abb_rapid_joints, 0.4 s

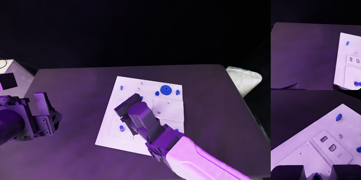R joints 35 101 56 3 -1 0, 357 3 49, 60 43 -67, 58 -81 0, 10. L joints -1 72 72 -43 0 -1, 333 243 231, 73 -1 -68, -1 -100 0, 74. Camera 210 -1 554, 52 -5 -85, -9 -100 0
T_ROB_R: MoveAbsJ [35.2,101.3,56.1,2.9,-0.6,-0.1], vmax, fine, tool0;
T_ROB_R: g_MoveTo 9.9;
T_ROB_L: MoveAbsJ [-1.1,72.3,71.9,-42.6,-0.4,-0.7], vmax, fine, tool0;
T_ROB_L: g_MoveTo 73.8;

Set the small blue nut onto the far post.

T_ROB_R: MoveAbsJ [35.0,102.6,55.2,5.4,-0.8,-0.2], vmax, fine, tool0;
T_ROB_R: g_MoveTo 0.0;
